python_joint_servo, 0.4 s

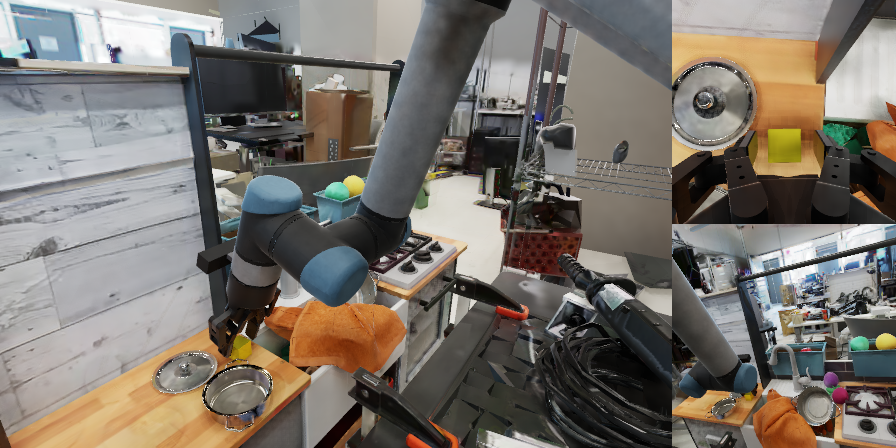R joints -179 -34 105 -181 -88 -6, 658 152 146, 34 4 -94, 12 -99 0, 50. Camera 181 459 550, 61 -72 -34, -76 -65 0
arm.servo_j([-3.130, -0.590, 1.828, -3.156, -1.535, -0.097])
arm.gripper.move(0.050)

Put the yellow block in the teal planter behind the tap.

arm.servo_j([-3.127, -0.579, 1.820, -3.160, -1.536, -0.094])
arm.gripper.move(0.010)
